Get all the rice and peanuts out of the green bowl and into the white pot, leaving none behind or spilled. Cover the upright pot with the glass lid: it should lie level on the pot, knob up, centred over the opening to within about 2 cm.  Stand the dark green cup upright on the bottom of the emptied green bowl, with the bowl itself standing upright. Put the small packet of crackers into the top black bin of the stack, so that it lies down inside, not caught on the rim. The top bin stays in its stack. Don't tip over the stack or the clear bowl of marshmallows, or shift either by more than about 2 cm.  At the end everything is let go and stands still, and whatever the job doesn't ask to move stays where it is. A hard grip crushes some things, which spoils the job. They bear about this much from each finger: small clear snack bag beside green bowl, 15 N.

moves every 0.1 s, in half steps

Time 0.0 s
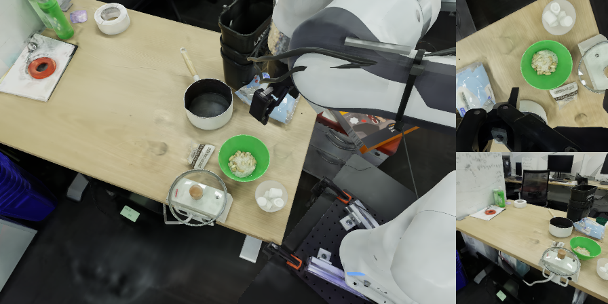C564 R525625334499600501427500431089e614548252

R489524508497486495460
R479546515492472489460
R468568523488458484460
R460578534487452482462
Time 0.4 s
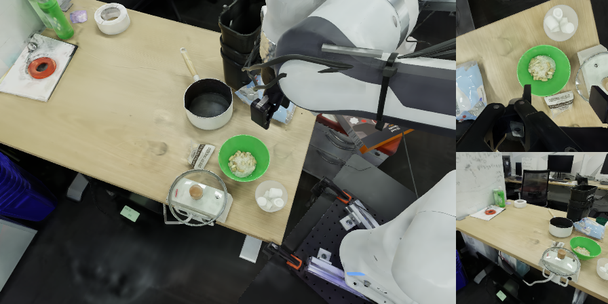C564 R524630334502600498434500425065e611547255

R457578542487448480472
R454574547487448480482
R454570547487446480493
R454568547487446480500
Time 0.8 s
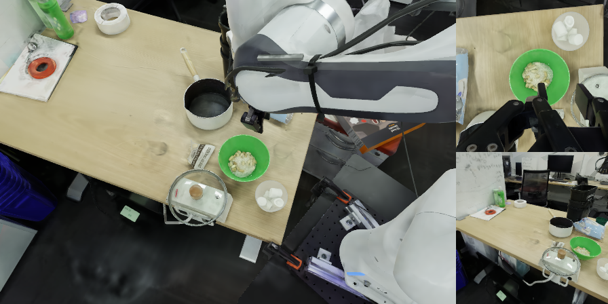C564 R519644338514599493458499409037e597543268

R454566547487446480500
R456566548489446482500
R456564546489446482500
R456564546489446482500
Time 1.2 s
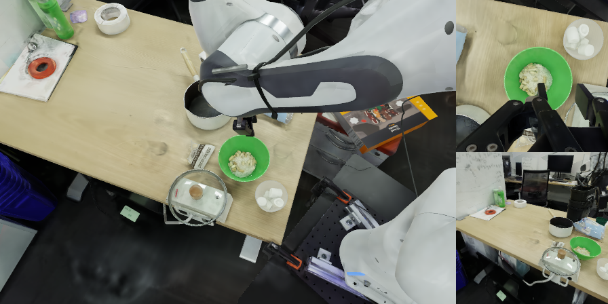C564 R514654341525596491483496402037e584543278

R456564546487446480500
R454564545487446480500
R455566543487446480500
R457566542487446478500
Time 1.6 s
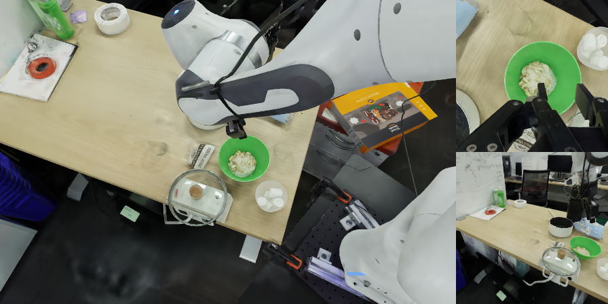C564 R509665346536593493509490401037e571547287

R457566542487446478500
R457564542487448478500
R457564542485448477500
R457564540485448477500
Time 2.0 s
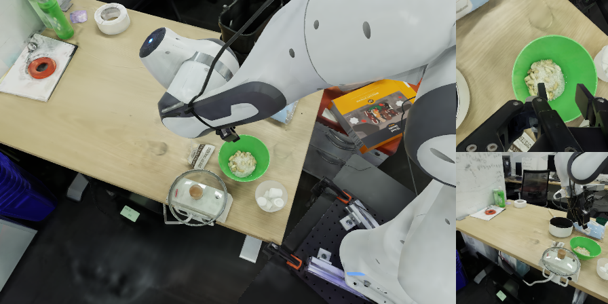C564 R504676350545589498533482407037e559553294

R459560540487450478500
R462554536489456480500
R466544533491462482500
R476526526492474487500
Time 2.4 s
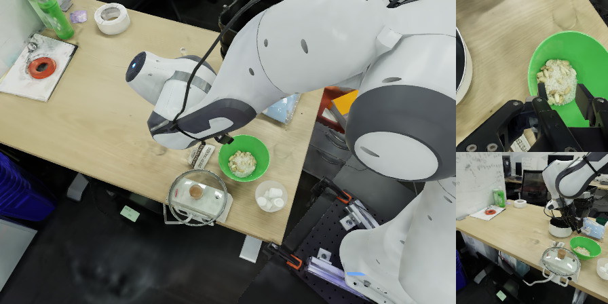C564 R499685353552585504550474417037e550559299

R478516525494478489500
R482510523496482489500
R482508521497484491500
R485508518497484491500
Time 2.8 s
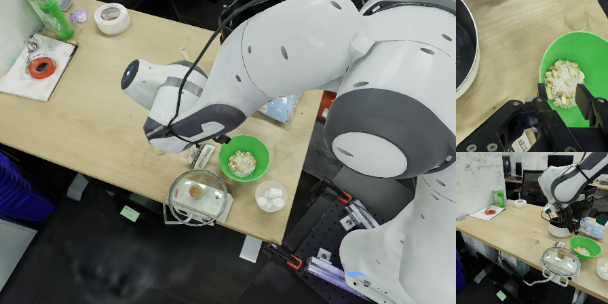C564 R498689355554584506555470422037e546563301

R485508516497486491500
R485508516497486491500
R485508516497486491500
R487506516497488491500
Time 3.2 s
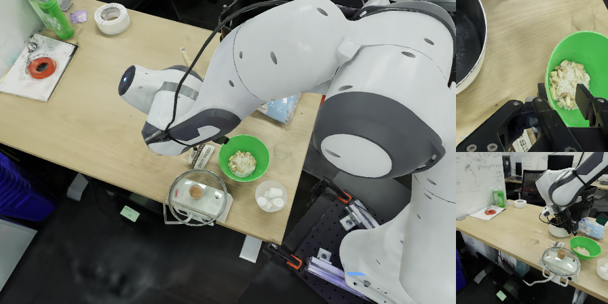C564 R496691356556583508559468426037e544565302

R490500513499492494500
R492496511499494496500
R494490511501496496500
R494488511
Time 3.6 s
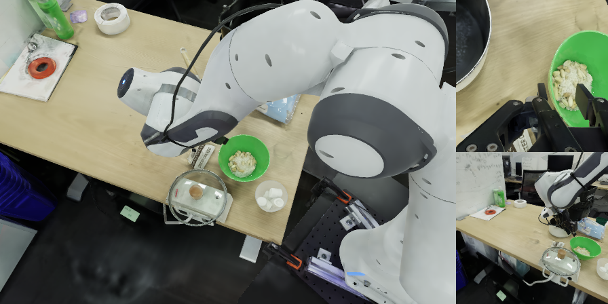C564 R496692356556582509560467427037e543566302

R494488509
R495492507
R497496504
hold
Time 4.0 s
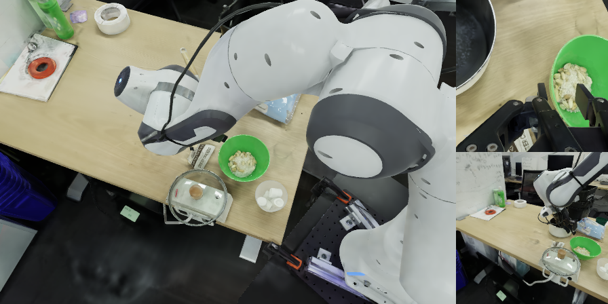C564 R495691357557582510560466428037e542567302

hold
hold
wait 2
R510516502
R520534503
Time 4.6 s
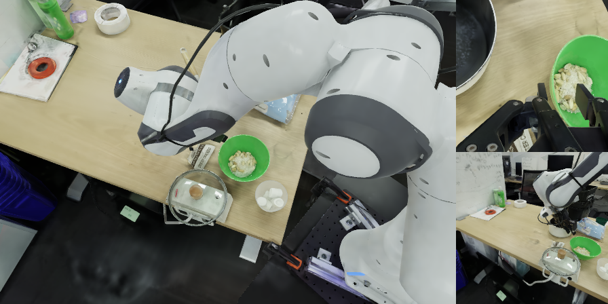C564 R495692358558581510560466428037e542567303

R520534503
R524542504
R523542506
R525542506
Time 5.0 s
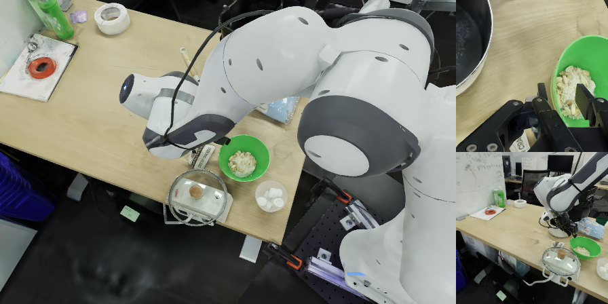C564 R498696358559580510560464429037e541569304

R521536505
R520532503501502506500
R518526503501502506500
R516526503501502506500
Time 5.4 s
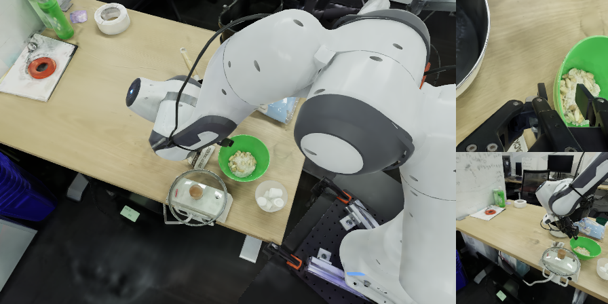C564 R500700358560580509560463429037e540570305

R516524503503502507500
R516526503503502507500
R516524503503502507500
R512520502503502507500
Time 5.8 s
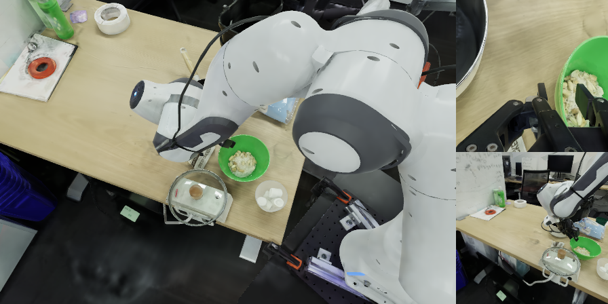C564 R501702358560580509560463429037e540570305

R510514502503502507500
R508510501503502507500
R506508501503502507500
R506508501503504507500
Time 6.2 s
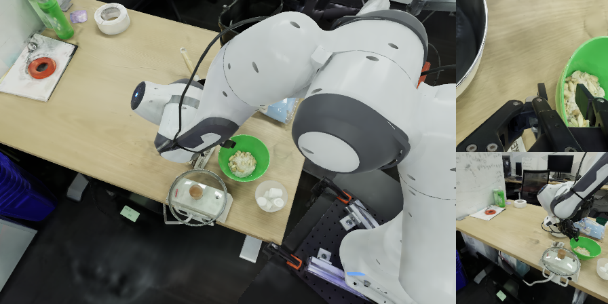C564 R501703358559580510561463429037e540570305

R506508501503504507500
R508506499503504505500
R506502499
R504496499
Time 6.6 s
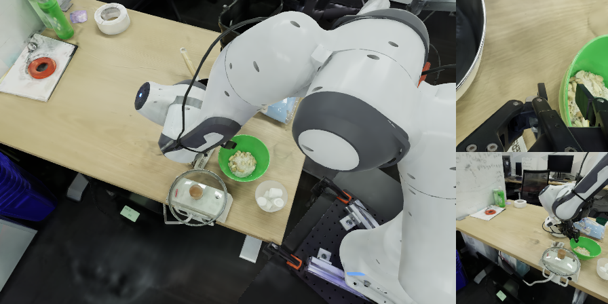C564 R502705359558581509560465428037e540570306

R502492498
R500492498
R500492498
R500494498
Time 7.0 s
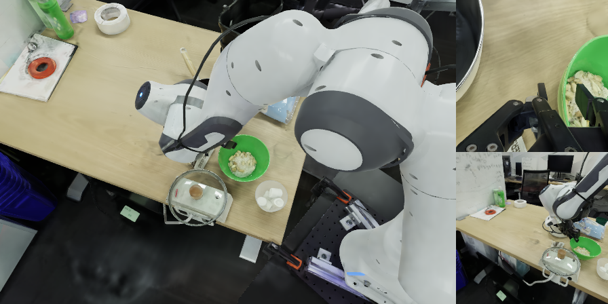C564 R502704359558581510560466428037e541570305

hold
hold
hold
hold
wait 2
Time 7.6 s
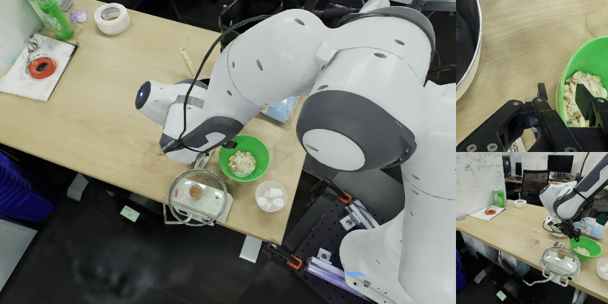C564 R503704359558581510560466428037e541569305

R498502500498500500463
R498502500498500500463
R498502500498500500465
R498502500498500500476
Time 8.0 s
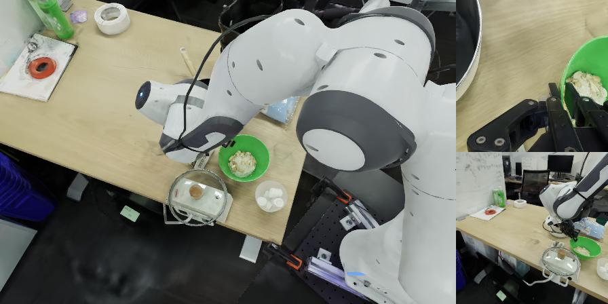C564 R503704359558581510560466428009e541569305

R498502500498500500486
R498502500498500500495
R495468503500498500500
R493434505
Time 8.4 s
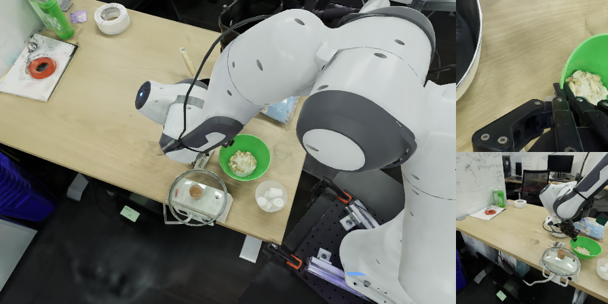C564 R502703359557581510560466428004e542569305

R472400526507496505496
R457372544513494508496
R437366563518490511496
R430372574522488512496
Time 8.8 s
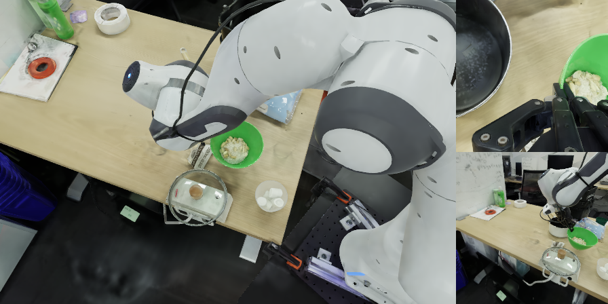C564 R495688365551584517564476427004e545564302

R423384579524488512496
R420394582526488512496
R418400584528490513496
R417402588528490513496
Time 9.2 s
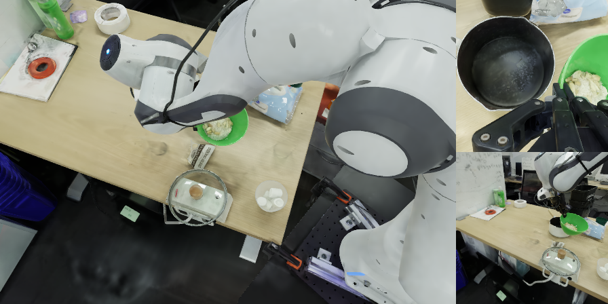C564 R483673377543585531570491429004e547562301

R422412585528492513496
R424424581526492514496
R431440578524494514496
R435452577524494512496
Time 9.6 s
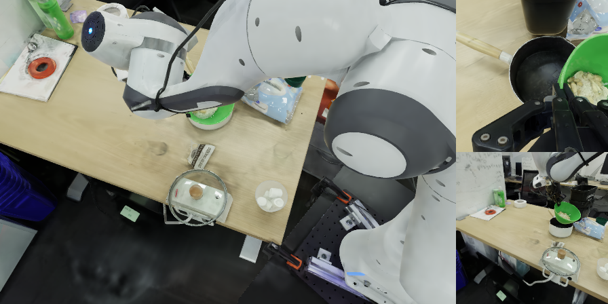C564 R473661387535583543573504432004e546563301

R436464581524494512496
R436472585526494512496
R439484592526494514496
R442492596526494514496
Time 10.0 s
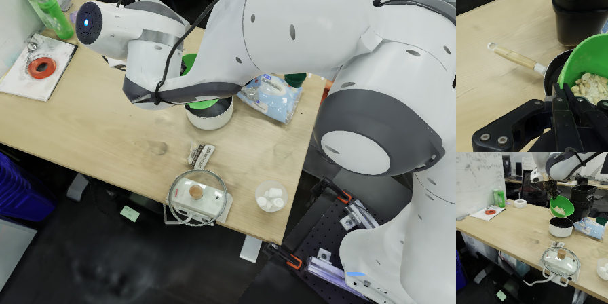C564 R466656398527580553575517436004e544565302

R448504599526494514496
R452512600526494514496
R464512575520496511496
R469518570519496509496
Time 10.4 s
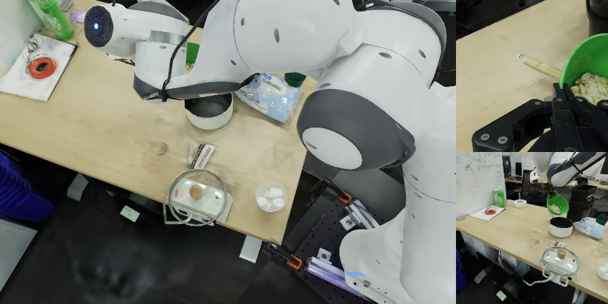C564 R461657410520576562576528441004e542569305

R473520565517496509496
R476518563515496508496
R481516554513498508496
R484514548511498508496
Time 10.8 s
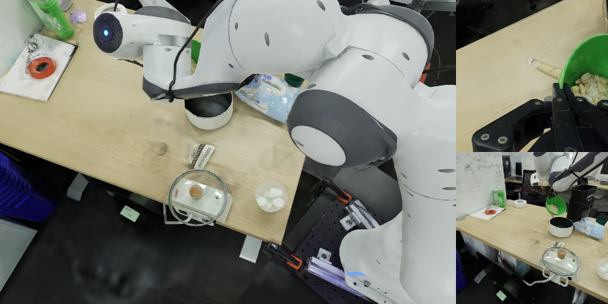C564 R460660416517573567576533444004e540571307

R485514544511498506496
R485512540509498506496
R486512536509500506496
R486510536509500506496
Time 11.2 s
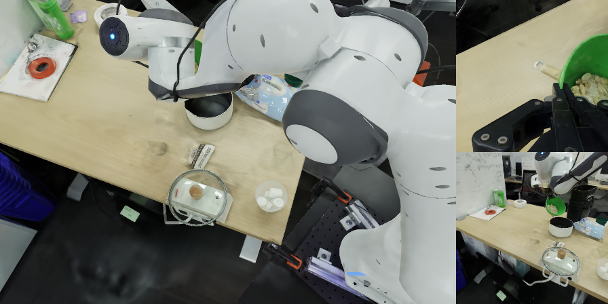C564 R459662419515571569576536446004e539573309

R486510536509500506496
R486510536507498505496
R487508532507498505496
R488504526506498503496
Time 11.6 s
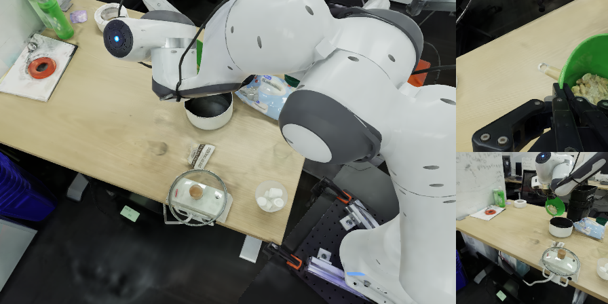C564 R459663421514570570576538447004e539574310

R488502522506500503496
R489500518
R487498518
R489500518
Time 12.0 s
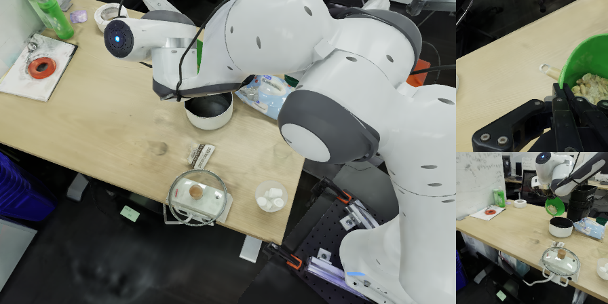C564 R459663422513570570576539447004e539575310

R489500517
R494502511
R495502505
hold
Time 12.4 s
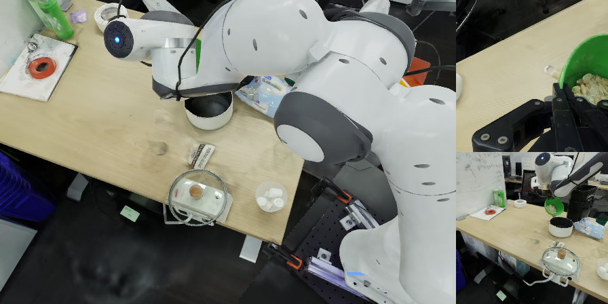C564 R457664424513569571575540448004e538576311

hold
hold
hold
hold
R502498498
hold
R502498498
hold
R502498498
hold
R502498498
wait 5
R512494486511500510496
R522488473523500520496
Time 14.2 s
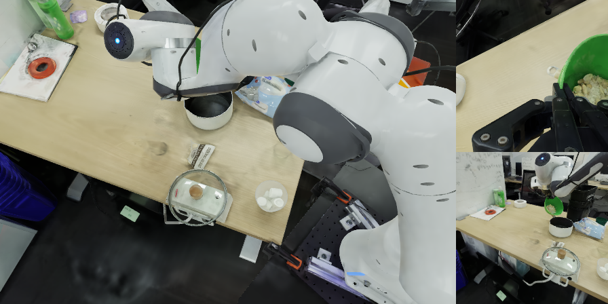C564 R457663425511566574574544449004e538576310

R537486455534500528496
R550488439535500532496
R558488426535500536496
R561488423534500538496
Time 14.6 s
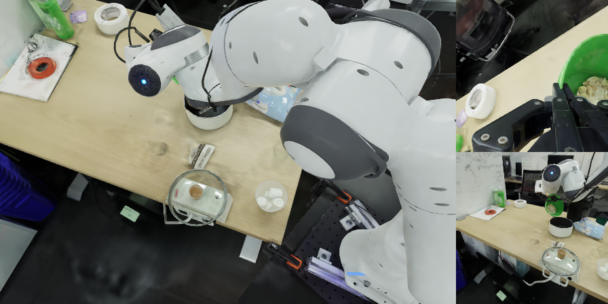C564 R461660420502549587567564462004e539570302

R563490421534500540496
R563494423534500540496
R565494425536502540496
R562492429538502539496
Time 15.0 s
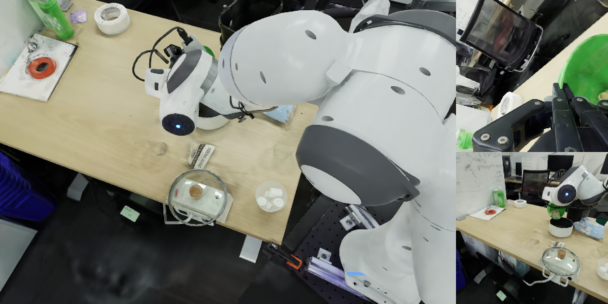C564 R468660411493531595553582477004e540564294

R560494429540502539496
R558496430540502539496
R557498432542500539496
R557498434543500537496
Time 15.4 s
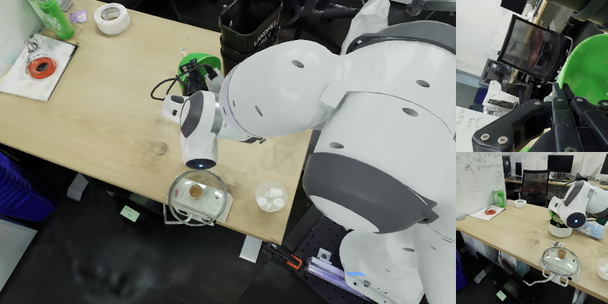C564 R476661402490509599536593495004e539563287

R553502436543498537496
R548508439541498535496
R531510458529498523496
R516510476518498513496
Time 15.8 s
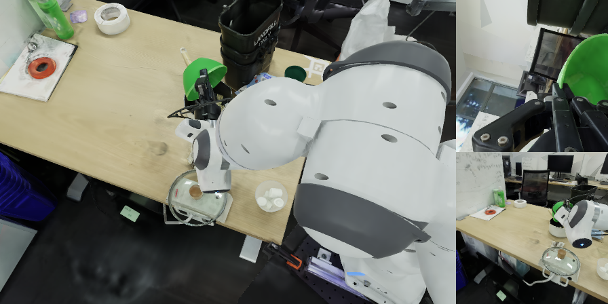C564 R483661394490491599521597511004e536566283

R507504493509500506496
R504498501505500505496
R489490517493502493496
R475486532481502481496
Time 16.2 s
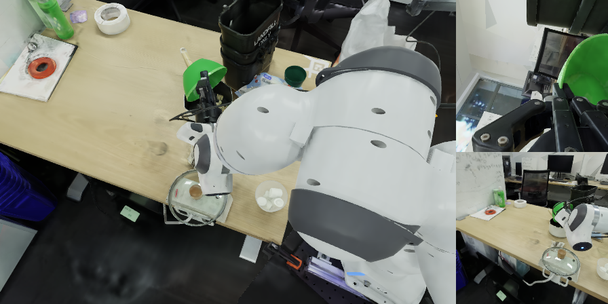C564 R483662393489489599521597513004e535567283

R462480551466502470496
R455470564457500465496
R455462568453500462496
R455460566454500460496
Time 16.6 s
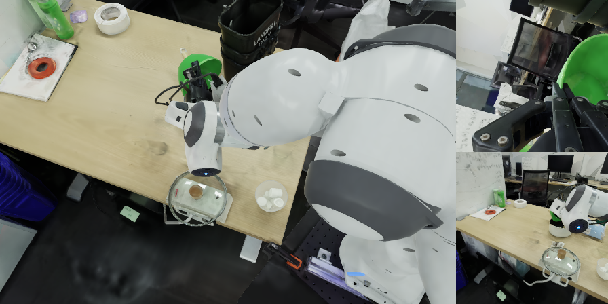C564 R476659402490509599536593495004e540563287

R456470560454500460496
R451482555454500460496
R454492537454498460496
R456500521454496460496
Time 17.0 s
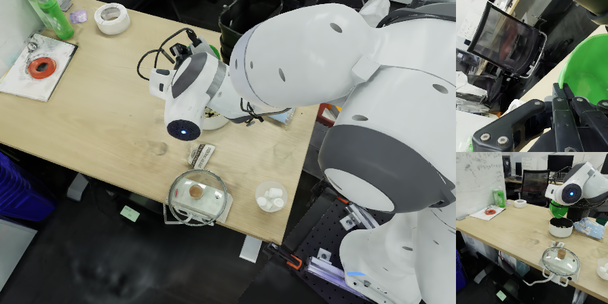C564 R472655409496533594552581474004e545560292

R471504481457494463496
R484508447459492463496
R501508419461492467496
R511504403462492470496
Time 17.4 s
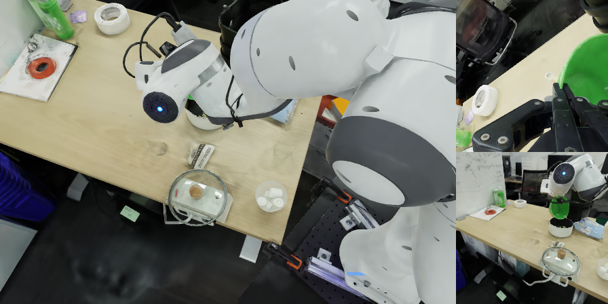C564 R469656404502551586565565461004e547559292

R529504397462492470496
R543506395465494468496
R555514397463496466496
R558524400463496466496
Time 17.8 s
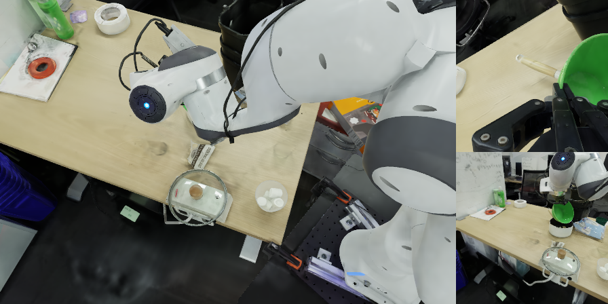C564 R472658390508564577574548452004e553555289

R563536409463494466496
R564544415463494466496
R567552426463494466496
R568556432463496466496
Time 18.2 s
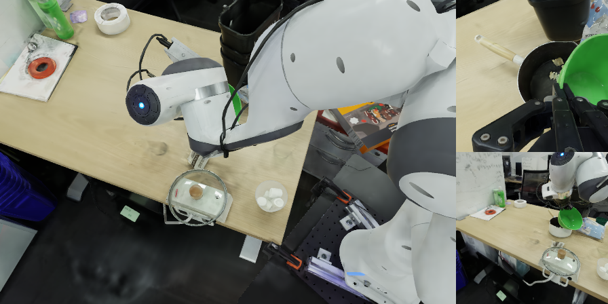C564 R480666379519573565581526447004e555553288

R567560438463496468496
R564562443463496468496
R561566449464494470496
R560572453464494470496
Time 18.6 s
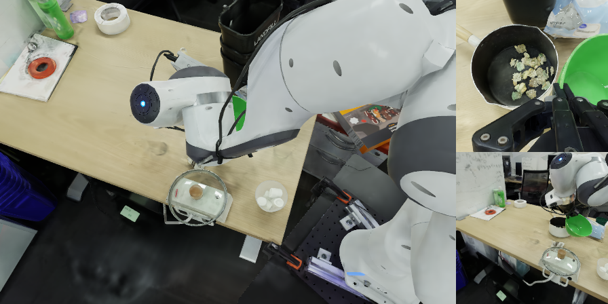C564 R490674371529579553584505446004e555553289

R558578455464496470496
R558580457464496470496
R553582458464496470496
R551580460466496472496
